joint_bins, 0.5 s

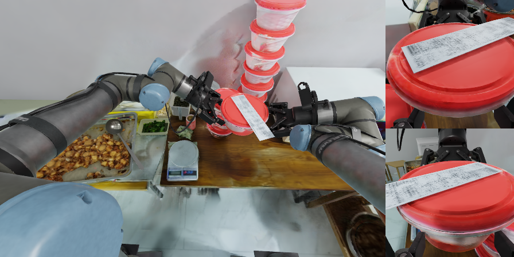R joints -94 -91 -121 -43 154 -73, 477 -228 303, 19 90 -40, 98 -21 -1, 88. L joints -96 -102 -96 -79 35 99, 500 -108 303, -18 -82 -54, -98 21 0, 88. Camera 80 -4 767, 60 4 -80, 4 -100 -2

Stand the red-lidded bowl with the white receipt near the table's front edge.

125 128 118 128 130 118 255 126 131 112 146 128 121 255
